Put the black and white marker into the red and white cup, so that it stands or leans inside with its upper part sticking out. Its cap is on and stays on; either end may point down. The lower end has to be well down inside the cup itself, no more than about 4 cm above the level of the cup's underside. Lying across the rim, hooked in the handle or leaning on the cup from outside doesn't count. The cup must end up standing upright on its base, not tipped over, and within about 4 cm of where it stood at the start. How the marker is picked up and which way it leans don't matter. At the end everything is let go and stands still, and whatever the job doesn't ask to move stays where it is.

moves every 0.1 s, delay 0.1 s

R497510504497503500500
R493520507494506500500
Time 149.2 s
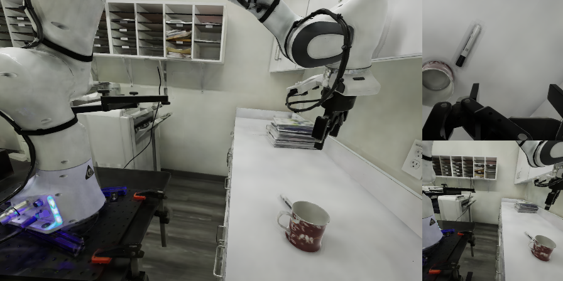C520 R588545381516596523577474559088e464445363

R489532512490510500500
R487540515487512501500
R487539515487513501500
R487540514486513500500
R488540511486514500500
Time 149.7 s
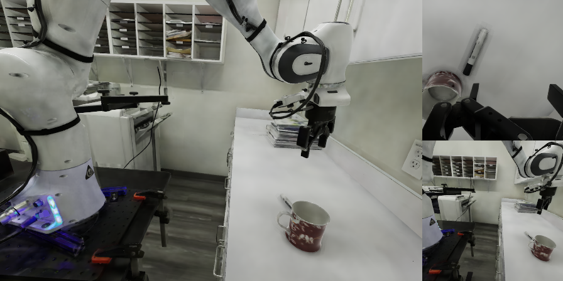C520 R584557387516598510583481553088e465447368

R490537509486513499500
R490538509486514499500
R491539509486514499500
R493537508487513499500
R494539507486513499500
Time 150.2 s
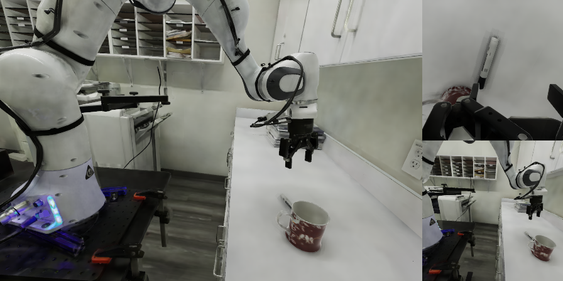C520 R578573393514599490591491540088e467452380

R496541506485514499500
R499538504486513498500
R501538502486513499500
R503535500486512500500
R505530497487511500500
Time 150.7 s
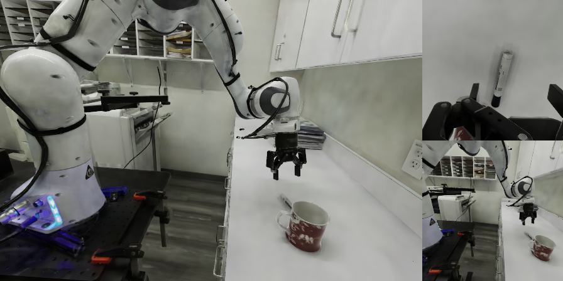C520 R574588396511596476596496528088e469460390

R506525497489509499500
R507518497491507499500
R506513496492506500500
R506509495492505500500
R506507494493505500500
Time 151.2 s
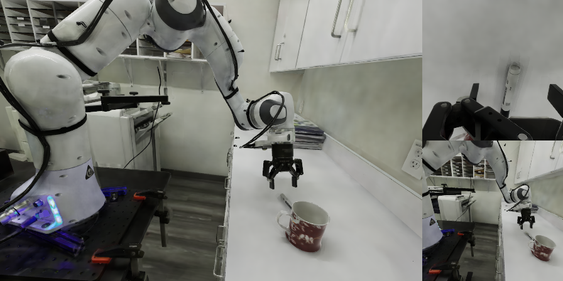C520 R573598396508594466598499519088e472469396

R506506495493505500500
R505506495494504500500
R505506496494504500500
R504506496494504499500
R504503496495503499500
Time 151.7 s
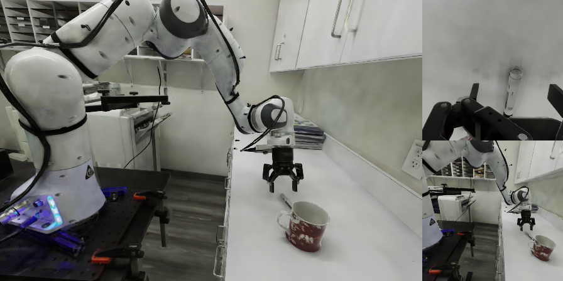C520 R574601395506592462599500515088e474473398

R504500497495502499500
R504497497496501500500
R504496497496501500500
R504496497497501500500
R503496497497501500500
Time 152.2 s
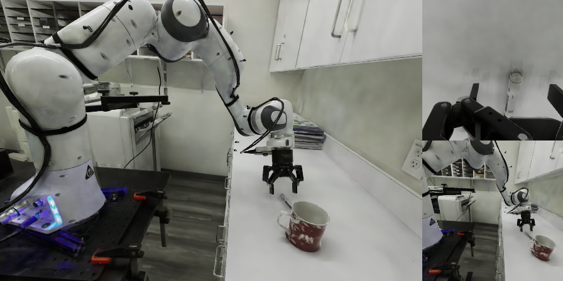C520 R574602395506592460599500514088e474475399

R503497498
R502498499
hold
hold
hold
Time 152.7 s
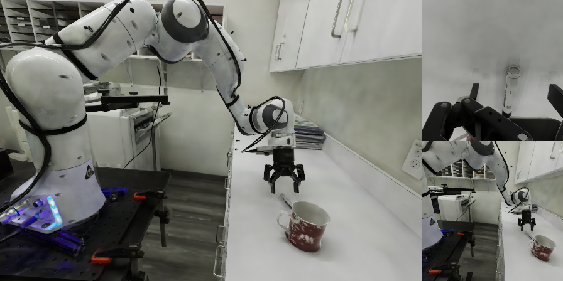C520 R575601394506591458599500514088e474476399

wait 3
R500503499
R500506498
R501508498
R502510497
R502509498
R503506499501500499460
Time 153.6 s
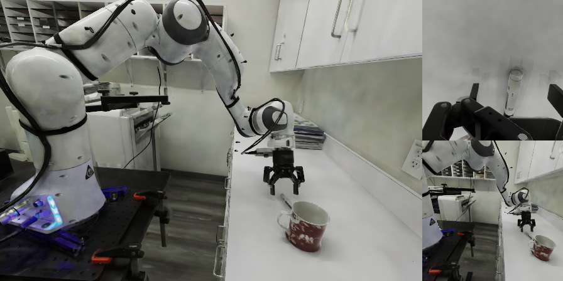C520 R574603394505590457599501513088e474477400

R504504500501500499460
R504502501501499499460
R504502501502499499460
R503502501502499499460
R503502501502499499460
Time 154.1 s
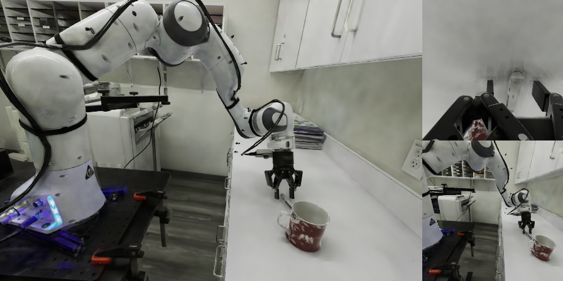C520 R575604393505590457599501513050e475478400

R502502500501500500460
R501502499501500500464
R500502500501500500474
R500501501501500500484
R499501501501500501484
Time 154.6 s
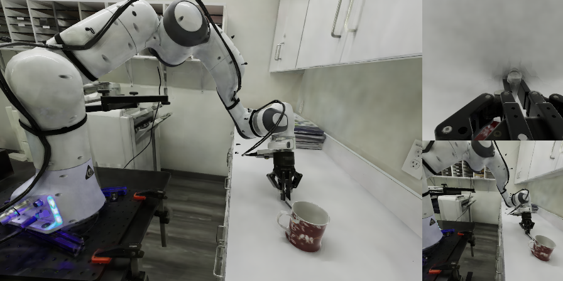C520 R575604393506590457599500514016e475478400

R498501501501500501484
R498501502
R498501502
R498501502
R498501502
R498501502
R498501502
R498501502
R498501502
R498501502
R498501501
R498501501
R498501501
R498492502503500500490
R498483502505501500490
R498467502513504500490
R496451500519506499490
R494439497523508499490
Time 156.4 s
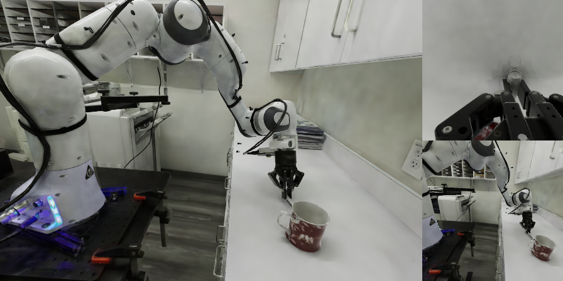C520 R577602394506593463599498511016e475475397

R490432494525508499490
R486432494526508499490
R484435494526508499490
R482438492526508499490
R482441491526508498490
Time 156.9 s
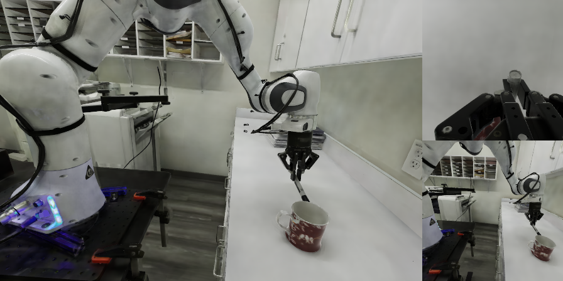C520 R580580392507599492600493498016e471458383

R483443488525508498490
R483444485525508498490
R483446481525508498490
R483448477525508499490
R481454471525508499490
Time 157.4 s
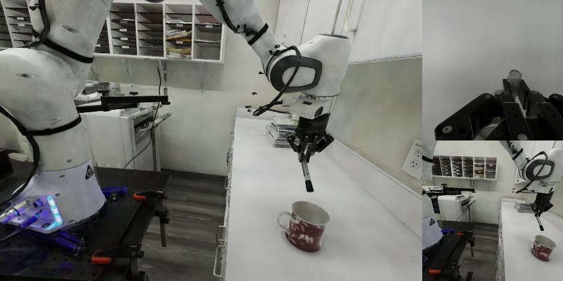C520 R580558386514595526598490483016e463445367

R481458467525508500490
R481471470520506500490
R482482476515504501490
R484491485511503501490
R485496493509502501490
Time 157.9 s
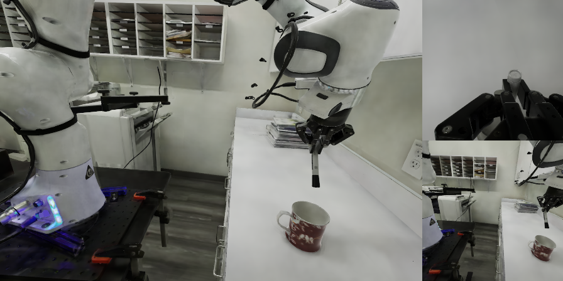C520 R578547374520587545596492473016e458440358

R486498496508501501490
R487498496507501502490
R487497494507501502490
R488496493506502502490
R489496494506501501490
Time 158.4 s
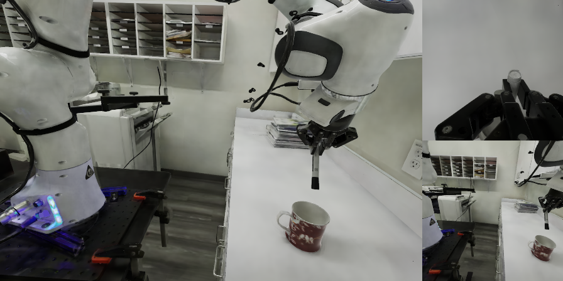C520 R577547371522583552595494470016e457440356

R489497497504501501490
R488498500503500502490
R488498502503500502490
R488498503502500502490
R489498502
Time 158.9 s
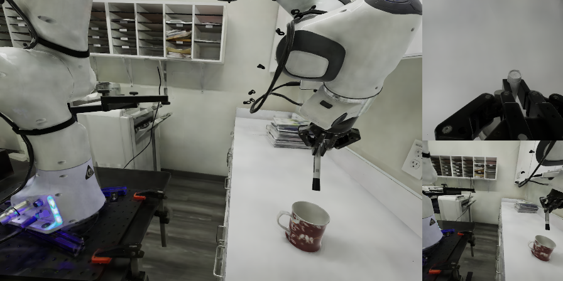C520 R577547370522582553595494469016e457440355

R490498501
R492498500
R495498499
R498499498
hold
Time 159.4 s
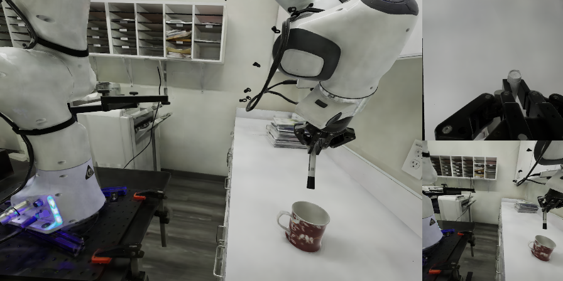C520 R574546371521581555595496469016e456439355

hold
R501501501
R502501502
R502501502
R502501501
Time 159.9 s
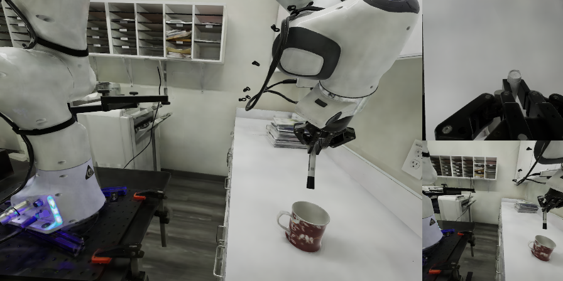C520 R574546370521581555595496469016e455439355

R502501500
R502501499
R502501499
R502501499
R502501500
R502501500
R502501500
R502501500
R502501500
R502501500
R502510492504502500490
R502519484508503499490
R501530475512504499490
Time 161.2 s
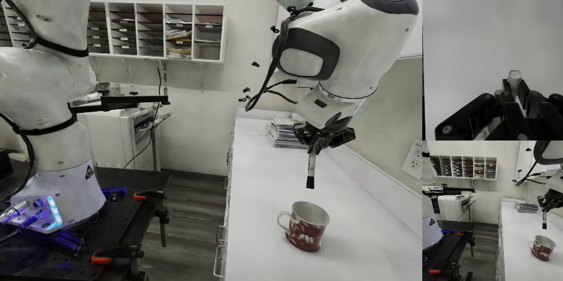C520 R574546370522580556595496468016e456439355

R498538469515505499490
R496540468516505499490
R496542474512503499490
R496541482507501500490
R498536491504499500490
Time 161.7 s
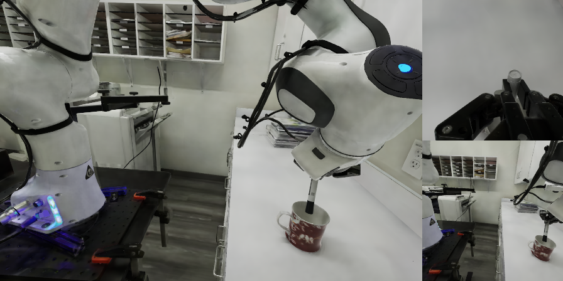C520 R573562358528570566592500461016e464445350

R501525498503499500490
R502519501
R502516500
R502515498
R502514497
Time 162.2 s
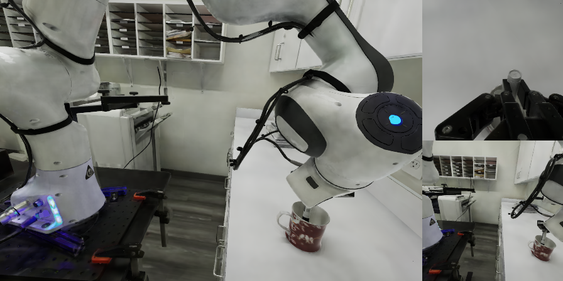C520 R572571358527569567592501462016e469450348

R502511497
R502510498
R502509498
R502509498
R502509498
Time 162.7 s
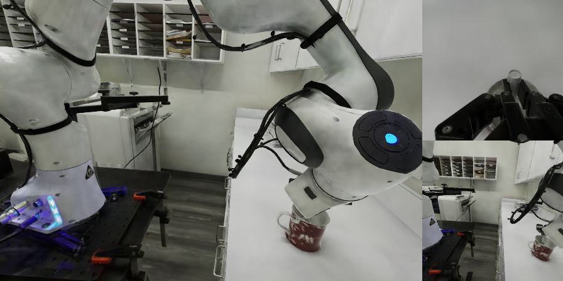C520 R572575357527569567593501462016e471452348

R502508498
R502505498
R503503499
R503501499
R503500499
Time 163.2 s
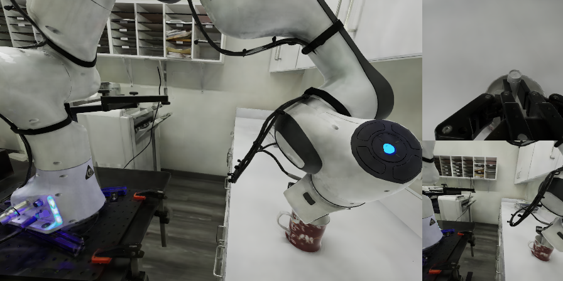C520 R572577357527569567593501462016e472453347

R502500499
R502501498
R501501498
hold
hold
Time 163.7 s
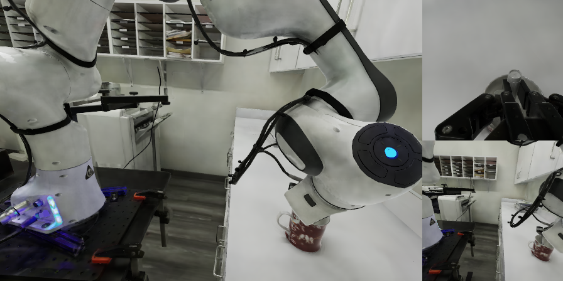C520 R573577356528568568592501462016e472453346

hold
hold
hold
hold
hold
R499500500499500500529
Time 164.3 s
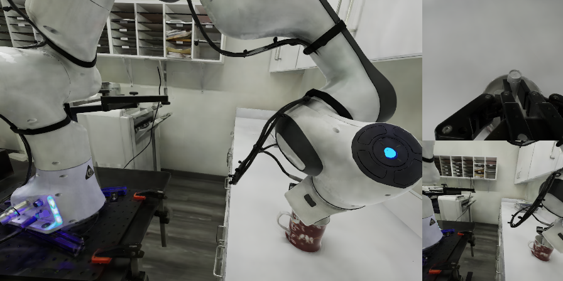C520 R573577357528568568592501462016e472453346

R499500500499500500529
R499500500500500500527
R499500501500499500518
R499500501500499500509
hold
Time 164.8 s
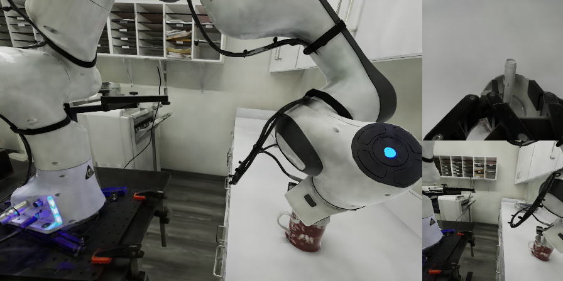C520 R573577356528568568592500462044e472453346

hold
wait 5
R498491497500500500522
R497481494500500500522
R495466488500500500540
R492452484501501501531
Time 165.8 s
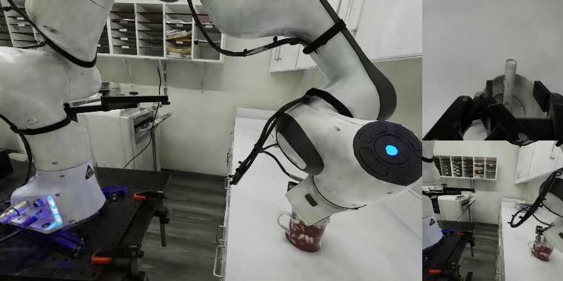C520 R573576356527569567593499463066e470452346

R490443480501502501522
R487439479502502502513
R485446482502502502500
R483454485502502502500
R485470491502502503500
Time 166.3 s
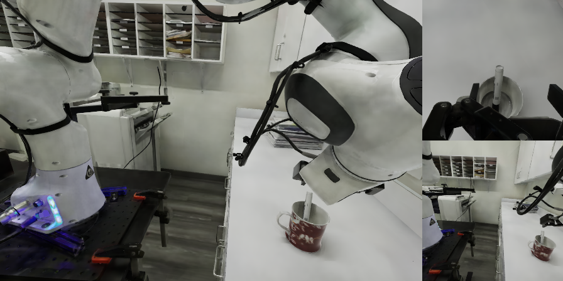C520 R572558348528569567593497464088e464446345

R486483497502502503500
R489491500502502503500
R490495501502502503500
R491495501502502503500
R492494501502502502500
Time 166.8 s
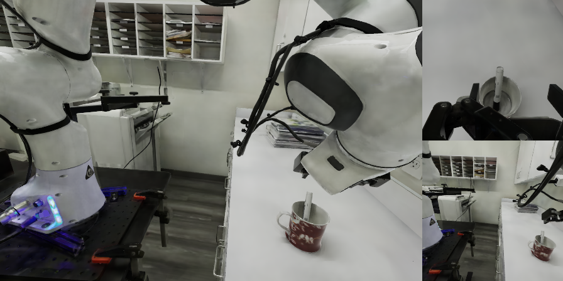C520 R571555347527569567593498464088e461444345

R493494500
R495494499
R497496500
R498498500
hold
